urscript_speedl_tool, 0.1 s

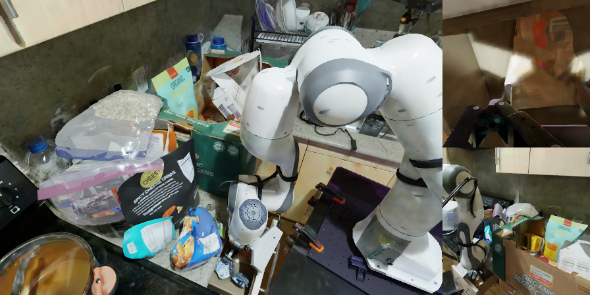R 52 836 385, -7 97 21, -56 14 -81, 73. Camera 727, 0 68 73, 100 0 0

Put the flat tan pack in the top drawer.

speedl(in_tool([0.030, -0.023, -0.187, -0.01, 0.31, -0.22]), a=5)
rq_move(43)
